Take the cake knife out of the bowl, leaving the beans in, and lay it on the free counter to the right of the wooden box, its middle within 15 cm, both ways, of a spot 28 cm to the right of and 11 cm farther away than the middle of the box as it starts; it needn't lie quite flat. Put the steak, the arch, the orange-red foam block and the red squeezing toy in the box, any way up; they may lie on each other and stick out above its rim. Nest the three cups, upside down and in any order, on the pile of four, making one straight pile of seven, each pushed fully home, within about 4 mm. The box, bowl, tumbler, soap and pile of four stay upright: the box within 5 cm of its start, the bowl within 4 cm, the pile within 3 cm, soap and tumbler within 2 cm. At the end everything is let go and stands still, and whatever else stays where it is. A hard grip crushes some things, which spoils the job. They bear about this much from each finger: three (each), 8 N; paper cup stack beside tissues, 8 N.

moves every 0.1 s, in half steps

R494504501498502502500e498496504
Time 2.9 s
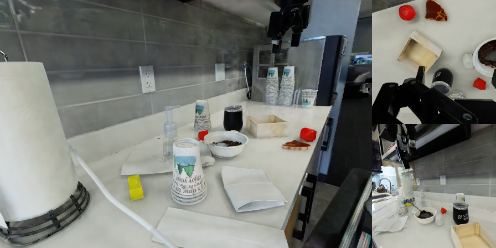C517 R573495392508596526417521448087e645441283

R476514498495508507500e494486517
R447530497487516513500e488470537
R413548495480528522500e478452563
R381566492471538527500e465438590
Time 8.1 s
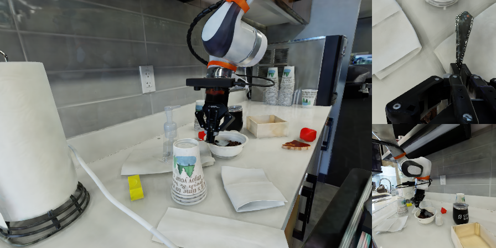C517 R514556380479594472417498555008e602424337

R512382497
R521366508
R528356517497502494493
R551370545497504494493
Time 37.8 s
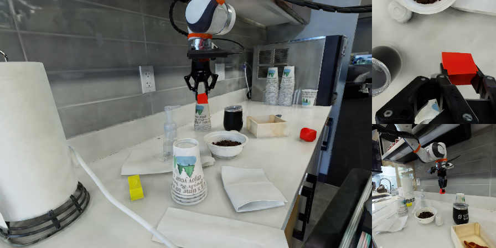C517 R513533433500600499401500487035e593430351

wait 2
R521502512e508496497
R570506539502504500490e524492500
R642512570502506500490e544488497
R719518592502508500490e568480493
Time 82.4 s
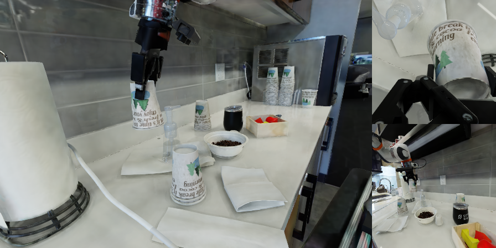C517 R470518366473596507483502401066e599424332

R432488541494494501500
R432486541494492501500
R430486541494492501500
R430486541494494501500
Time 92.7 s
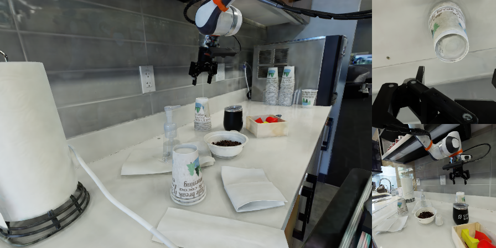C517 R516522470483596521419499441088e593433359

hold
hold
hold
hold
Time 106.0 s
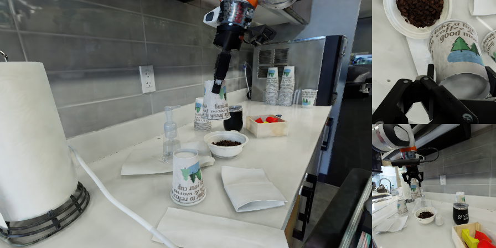C517 R519519382473596503487499401066e638425327

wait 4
R495494515502504502500e492498499
R487484548504514500500e470492499
R478470599506528499500e436486501
R468460654508544497500e396480509
R460458701508558495500e358480525
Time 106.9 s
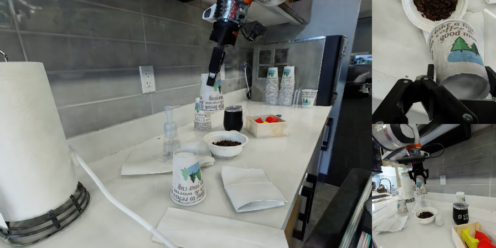C517 R517514396473596509474502404066e631424327

R458464734507566493500e330486550
R458478754503570492500e319498579
R467496763499572492500e322516611
R478514760494570497500e341532633
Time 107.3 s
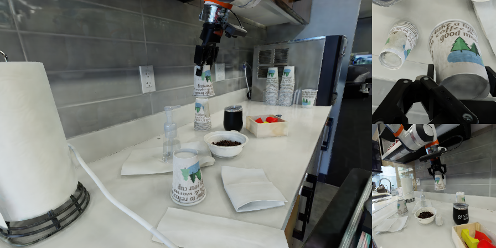C517 R514509433478595521443505418066e611423336

R491526744492566499500e368546642
R502532717490558501500e399554637
R508530674490548503500e430552620
R504520620490534505500e459542589
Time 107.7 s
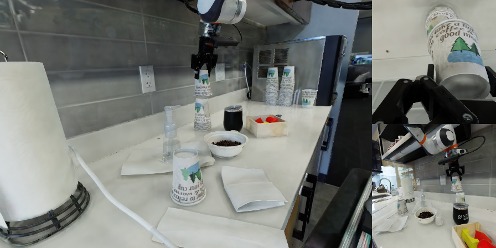C517 R517514465484596524423503437066e596429353

R497506565492520505500e477526553
R490494523494512503500
R490488501496508500500
R493488493498506500500
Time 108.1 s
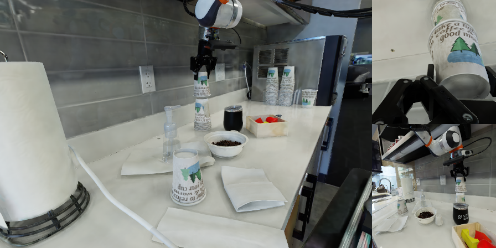C517 R516515471484596523420500441066e593432359

R497492492
R501494494
R504496496
R506496497
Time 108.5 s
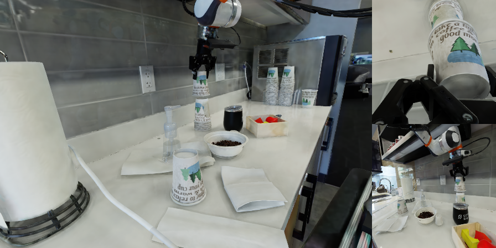C517 R515514470483596522419499442066e593432359

R506496499
R506498499
R506498499
R504498500
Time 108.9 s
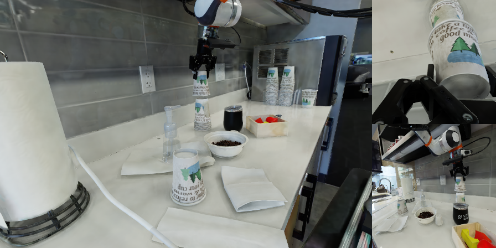C517 R515514471484596522418500442066e593432359

R504498498
hold
hold
hold
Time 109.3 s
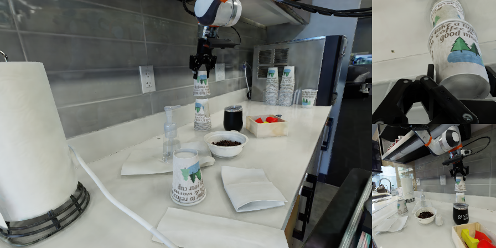C517 R515514471484596523418500442066e593432359

hold
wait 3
R502524498
R502546498
R500564500
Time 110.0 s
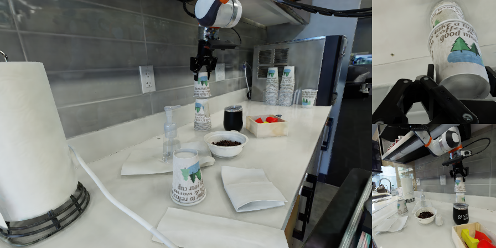C517 R516517469485597521418500442066e593432359

R497574506
R493578511
R491580513
R489580515
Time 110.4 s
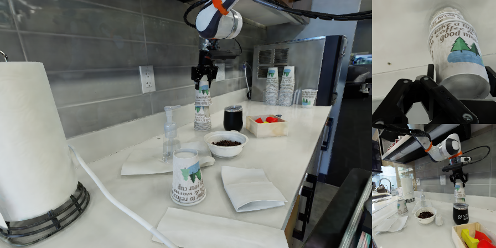C517 R517527468486597521418500442066e592433360

R489580515
R489578515
R489576515
R489564515
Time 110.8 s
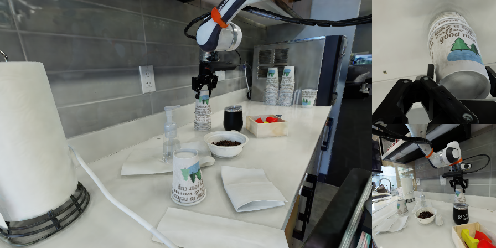C517 R517538469486597521418500442066e590435363

R489554513
R489540513
R491532513
R491522513
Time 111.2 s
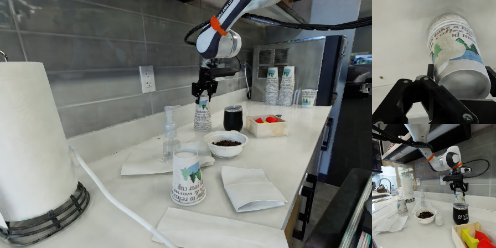C517 R517543469486597521418500442066e589437365

R491516513
R491512513502500504522
R491512513502500504522
R493512513502500504520
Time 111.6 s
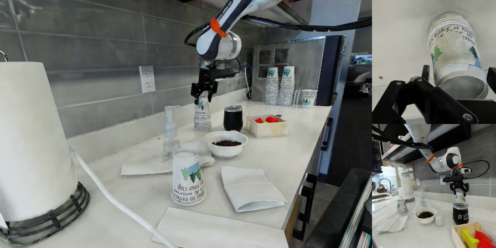C517 R516544469485596522418500442081e589437365

R495508511502500502511
R497504506
R496500502
R496448502
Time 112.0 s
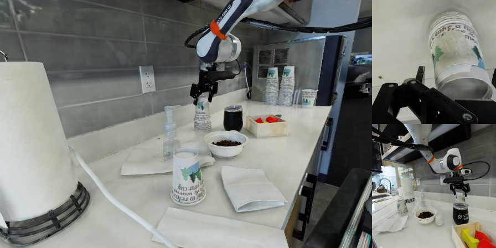C517 R516546470485596522418500442088e588438366

R498398502
R502366484
R512352461
R521386433
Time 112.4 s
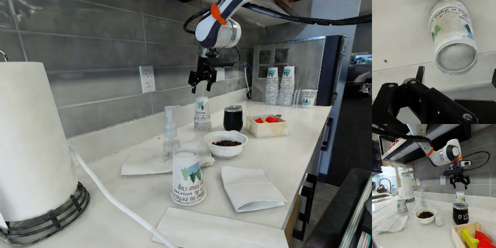C517 R515529471483595524419500442088e591434361

R526428417
R530464404496500496500
R536486396496502496500
R537488394496502496500
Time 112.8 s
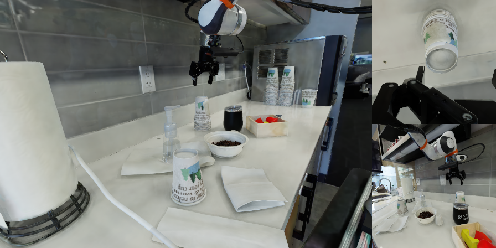C517 R516522462482596523419499442088e596430354

R540484395
R538480398
R538480400
R532484422
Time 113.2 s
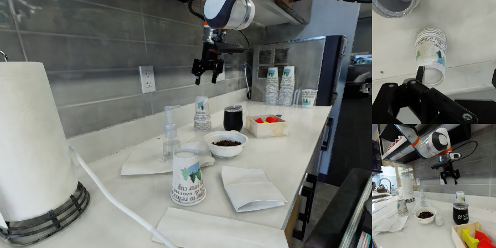C517 R519520449483596522419498442088e602426345

R533486428
R530488437
R528488441
R523490451
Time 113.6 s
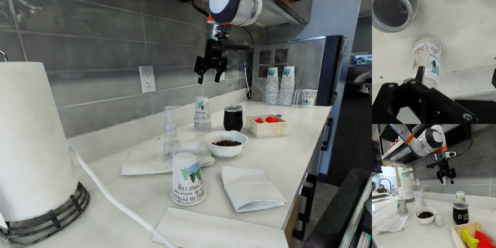C517 R521519441483596522419499442088e606424339

R525480445
R526470439
R523472447
R522480460
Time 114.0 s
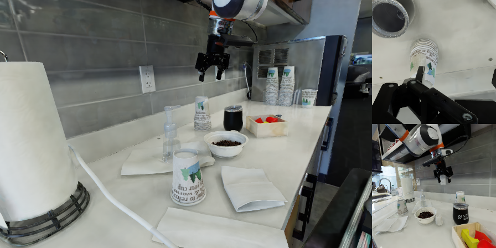C517 R522516436482596523419498442088e609423334

R521490470
R520496478
R518500482497502494500
R516498482497502494500
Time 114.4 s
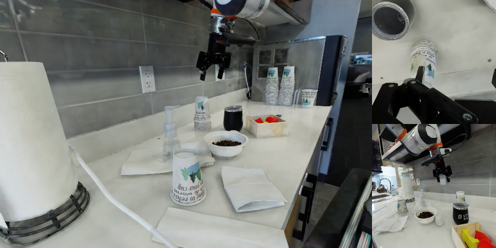C517 R523515434483596523419499442088e610423333

R514496484
R511496489
R508496495
R504500500
